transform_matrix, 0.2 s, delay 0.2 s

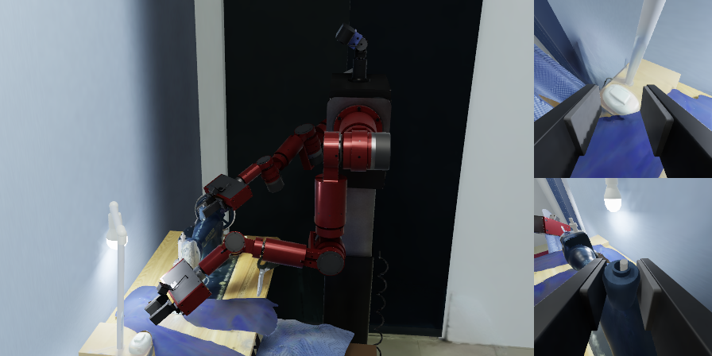R 471 220 216, 61 68 -39, 74 -67 0, 24. L 501 644 109, 69 47 -56, 56 -83 0, 37. Camera 42 1831 932, 13 -93 -34, -99 -14 0
right matrix: 0.264 0.744 0.614 0.471 0.291 -0.668 0.685 0.220 0.919 -0.002 -0.393 0.216; gripper: 0.024
left matrix: 0.459 0.564 0.687 0.501 0.314 -0.826 0.468 0.644 0.831 0.000 -0.556 0.109; gripper: 0.037

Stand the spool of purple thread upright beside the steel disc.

right matrix: 0.264 0.744 0.614 0.473 0.290 -0.668 0.685 0.220 0.920 -0.003 -0.392 0.240; gripper: 0.021
left matrix: 0.459 0.563 0.687 0.501 0.313 -0.827 0.468 0.644 0.831 0.000 -0.556 0.109; gripper: 0.036
